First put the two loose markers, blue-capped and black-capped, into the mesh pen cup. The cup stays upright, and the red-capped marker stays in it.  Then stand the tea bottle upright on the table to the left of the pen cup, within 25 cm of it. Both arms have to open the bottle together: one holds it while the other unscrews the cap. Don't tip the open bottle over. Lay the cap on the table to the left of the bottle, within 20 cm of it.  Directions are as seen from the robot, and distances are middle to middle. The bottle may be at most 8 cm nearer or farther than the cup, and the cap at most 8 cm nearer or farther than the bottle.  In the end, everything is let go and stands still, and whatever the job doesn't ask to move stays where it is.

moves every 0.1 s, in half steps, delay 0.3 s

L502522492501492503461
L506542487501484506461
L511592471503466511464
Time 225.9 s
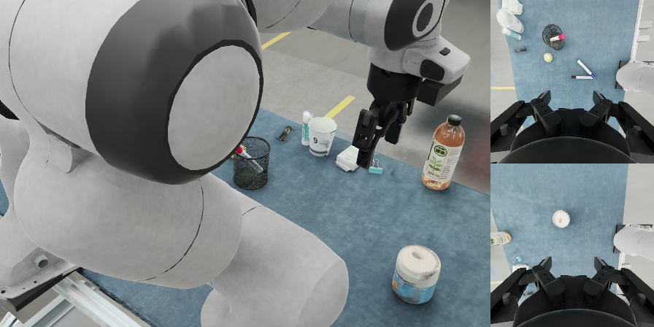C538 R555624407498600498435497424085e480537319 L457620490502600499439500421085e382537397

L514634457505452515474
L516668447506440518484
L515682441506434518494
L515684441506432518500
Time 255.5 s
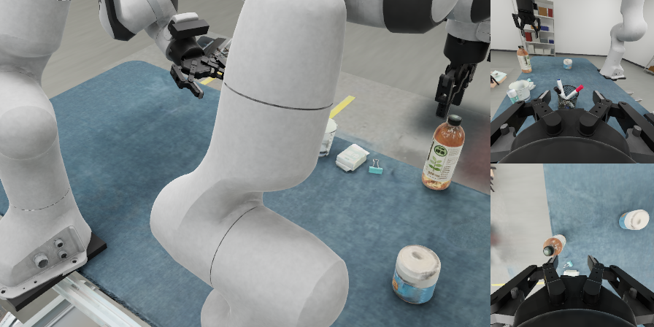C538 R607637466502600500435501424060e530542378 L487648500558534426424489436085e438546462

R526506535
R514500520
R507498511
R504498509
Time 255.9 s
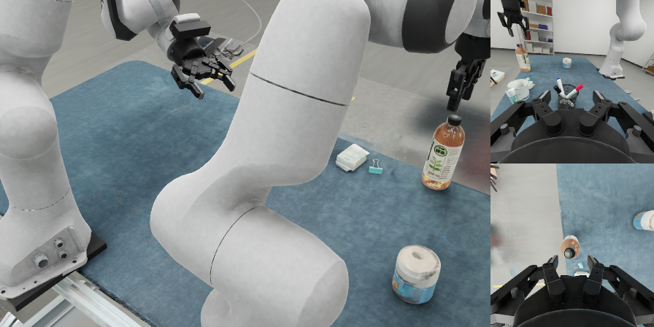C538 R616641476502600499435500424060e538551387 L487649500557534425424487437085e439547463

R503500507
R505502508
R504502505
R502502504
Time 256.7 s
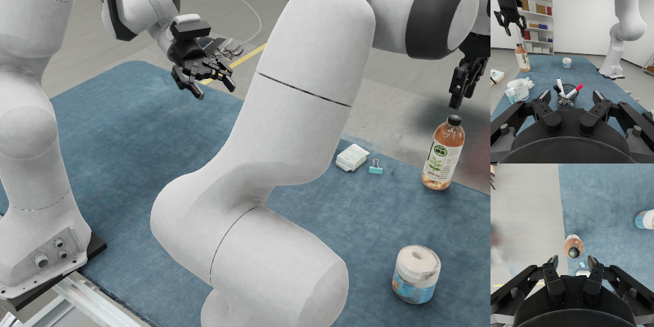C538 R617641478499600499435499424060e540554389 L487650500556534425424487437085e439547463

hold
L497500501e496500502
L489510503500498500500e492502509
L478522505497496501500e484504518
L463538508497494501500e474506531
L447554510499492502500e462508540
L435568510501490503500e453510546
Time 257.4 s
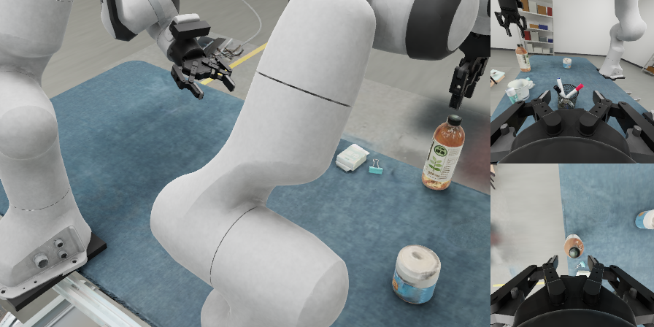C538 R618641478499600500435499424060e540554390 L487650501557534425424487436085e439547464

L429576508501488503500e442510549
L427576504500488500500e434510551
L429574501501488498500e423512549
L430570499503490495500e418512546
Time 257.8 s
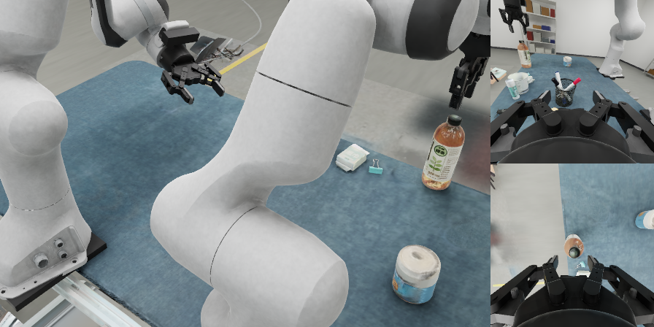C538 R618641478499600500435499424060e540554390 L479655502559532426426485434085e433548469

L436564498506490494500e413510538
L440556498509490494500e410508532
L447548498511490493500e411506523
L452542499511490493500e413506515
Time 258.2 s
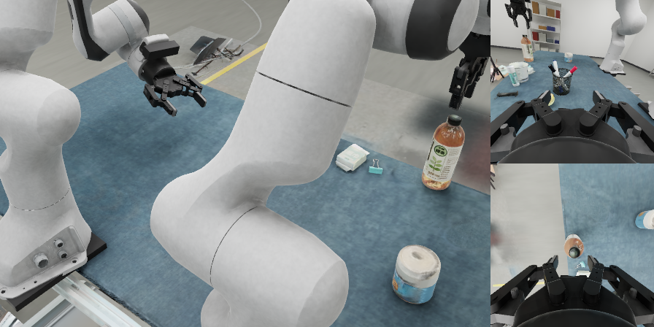C538 R618641478499600500435499424060e540554390 L468663504564531430430486430085e422549476

L458534500511492493500e419504509
L465530500513494494500e427504504
L474526500513494494500e438504502
L482524498512496496500e451504500
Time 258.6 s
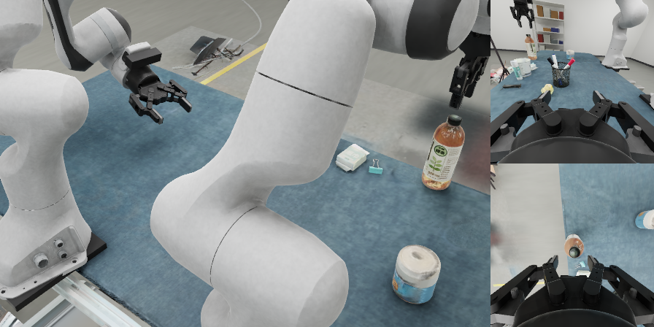C538 R618640478500600500435499424060e540554390 L460668505568532434433492426085e408549479

L489522495509496496500e468504502
L495522492e482506503
L501522491
L505520489
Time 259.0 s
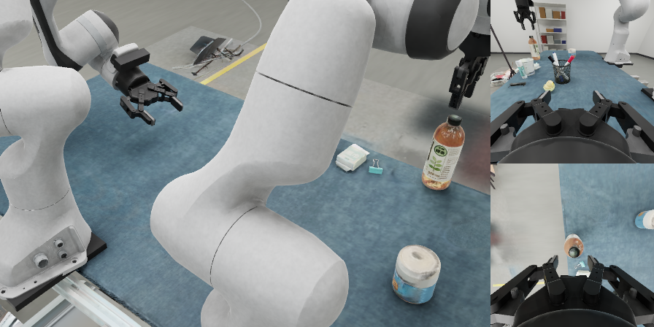C538 R617640478499600499435499424060e540554389 L455669507571533438435498424085e399549479

L505520489
L504520490
L501518491
L499512494
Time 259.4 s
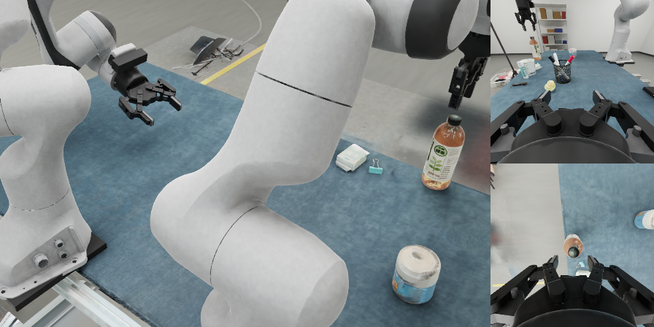C538 R617640477499600499435499424060e540553389 L455669507572533439436500424085e397549478

L498508499
hold
hold
hold
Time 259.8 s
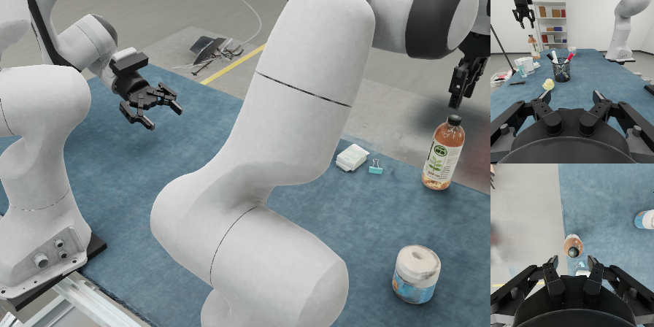C538 R617640477499600499435499424060e539553389 L455672505572534439435500424085e397549479

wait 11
R500510500
R498518499
R497534498
R497548498
R497552501
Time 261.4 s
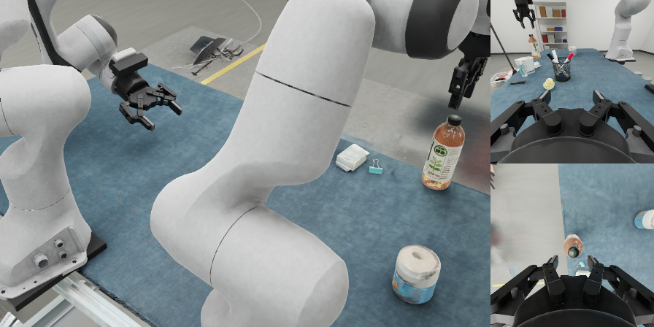C538 R617641477499600499435499424060e539553389 L455672506572534440436501423085e397550479

R499554502
R502544504
R503536507
R503522507
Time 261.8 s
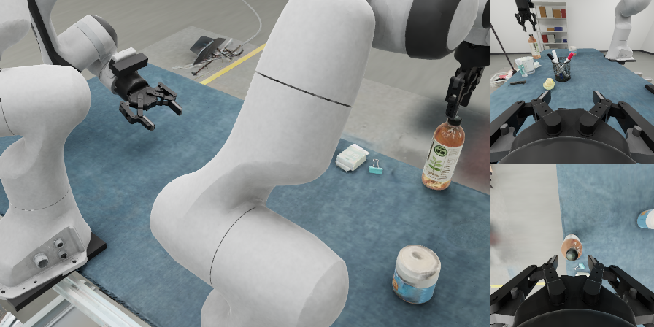C538 R616646477499600499435499424060e540554389 L455672506572534440436501423085e397550479

R505514508
R505508508
R505506508
R505506508
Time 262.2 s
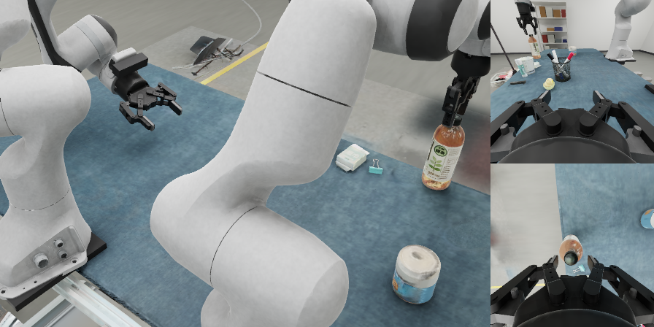C538 R616650476499600499435499424060e540554390 L455672506572534440436501423085e397550479

R505506508
R503506507
R504506505
R504504505
R502502504
R502498504
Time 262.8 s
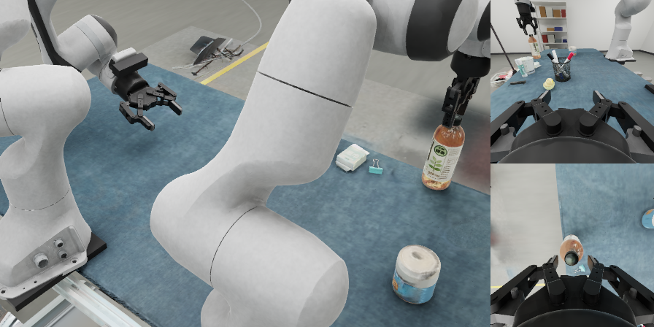C538 R616651477499600499435499424060e540555390 L455672506572534440436501423085e397550479

R502496504
R502496504
hold
hold
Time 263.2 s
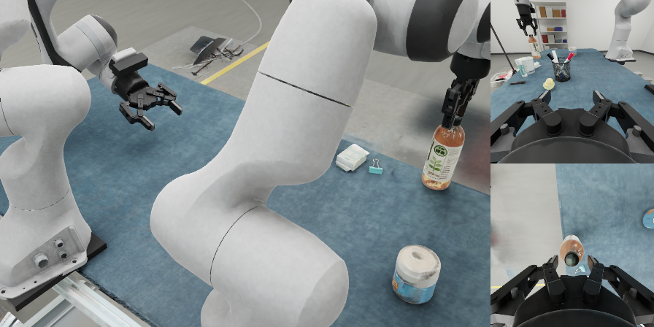C538 R616652477500600499435499424060e540555390 L455672506572534440436501423085e397550479

hold
hold
hold
hold
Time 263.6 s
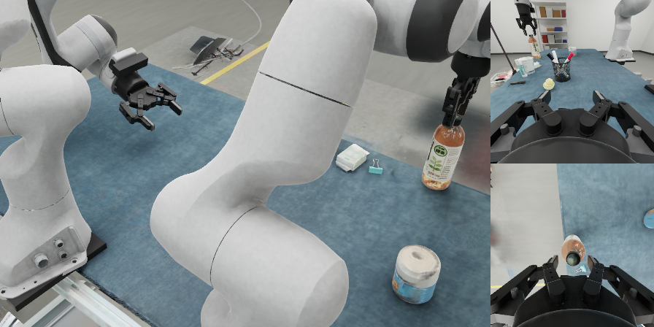C538 R617651477500600500435500424060e540555391 L455672506572534440436500423085e397550479

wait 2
R499500497500500500460
R499500497500500500460
R499500497500500500460
R499500497500500500460
R499500497500500500460
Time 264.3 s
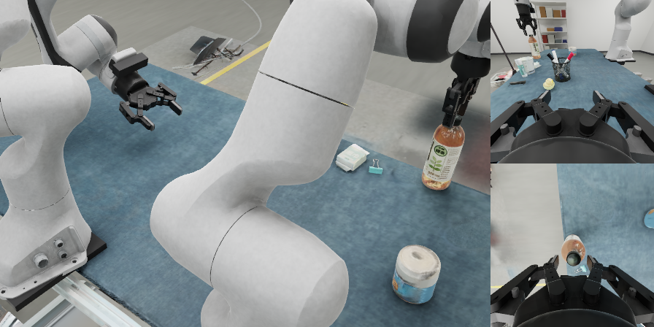C538 R617651477500600500435500424053e540555391 L455672506572534440436500423085e397550479

R499500497500500500470
R499500497500500500472
R499500497500500500472
R499484497500500500472
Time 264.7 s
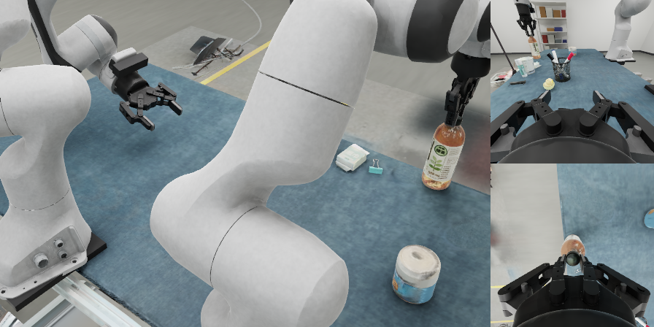C538 R617651477500600500435500424028e540555391 L455672506572534440436500423085e397550479

R499470497
R495442497
R493414496
R458402488
R424400479
R383422468
R352446454
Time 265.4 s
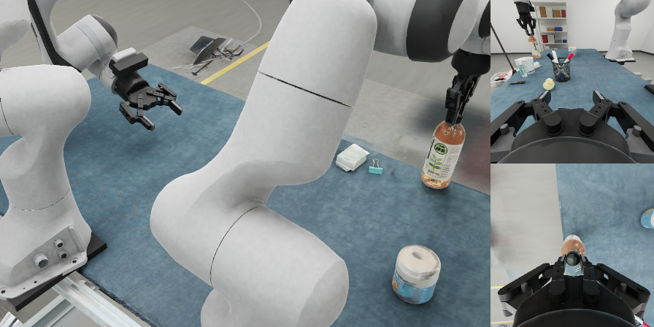C538 R616649477499600499435499424028e539554390 L455672505572534440436500423085e397550479

R336466442
R335476436
R341478433503498495490
R344476433504500493490
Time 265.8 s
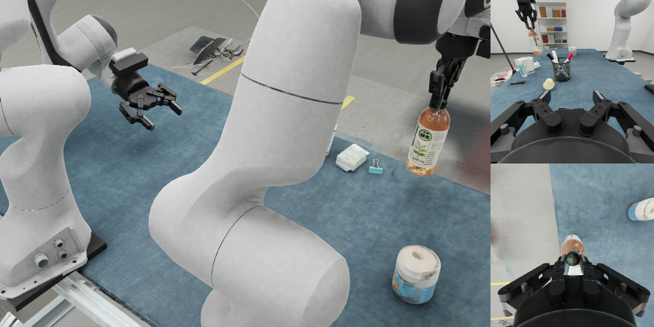C538 R602640476498600499435498424028e532547385 L455672505572534440436500423085e397550479

R349474433505500491490
R350474434505500491490
R349474436508500491490
R351476437508500491490
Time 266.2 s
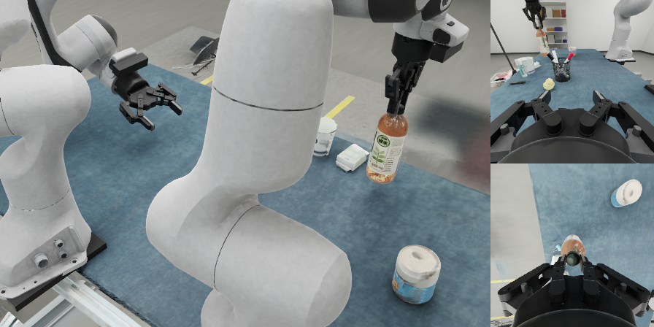C538 R579640470496600497435495424028e521538375 L455672506572534440436500423085e397550479

R353478438508500491490
R353478441509500494490
R354478443509500494490
R353478445510500495490
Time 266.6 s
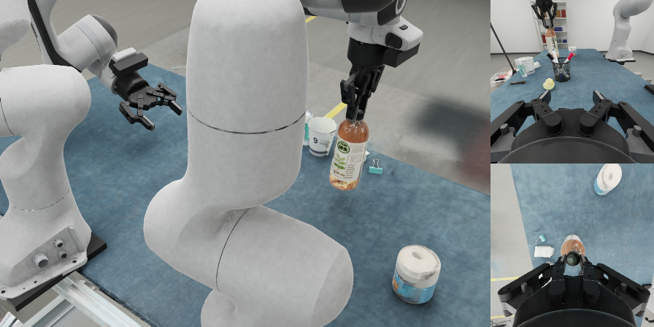C538 R556640463497600496435495424028e511532365 L455672506572534440436500423085e397550479

R354478448510502495490
R354478448511502497490
R355478453511502497490
R356480459511502497490
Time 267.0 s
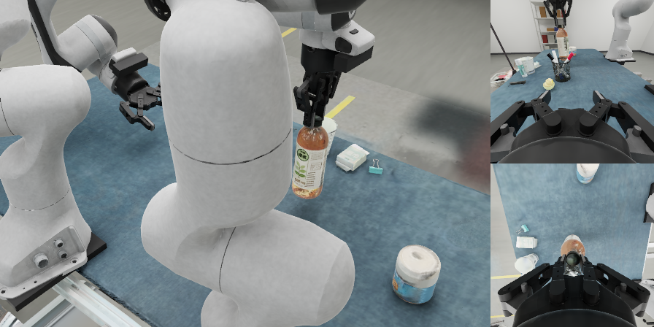C538 R534639456498600495436495424028e502530354 L455672506572534440436500423085e397550479

R355480472511502497490
R355482484509502496490
R359482508509502496490
R366484528508502498490
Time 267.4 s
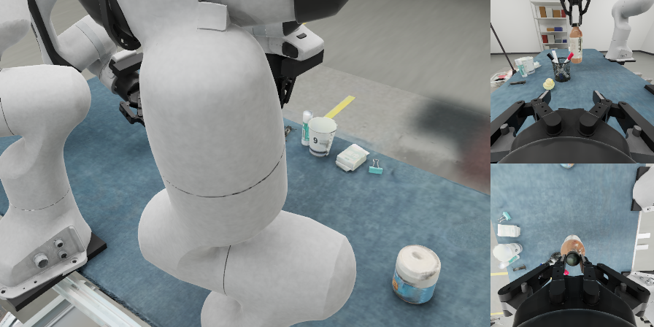C538 R511639451499600496436496424028e495530344 L455672506572534440436500423085e397550479

R383484560509502501490
R397484592508502502490
R419488624507502504490
R438492647505502503490
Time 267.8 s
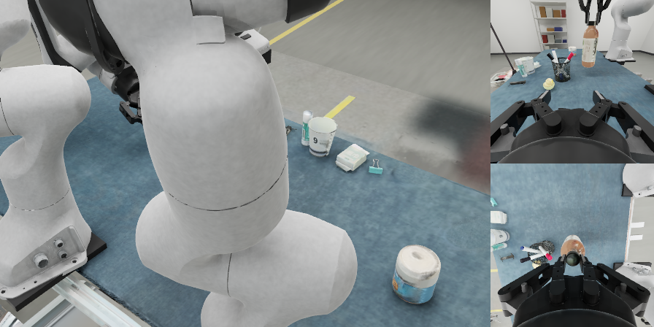C538 R489639450501600497436498423028e492530342 L455672506572534440436500423085e397550479

R455496662
R464498670
R466504669
R466510667
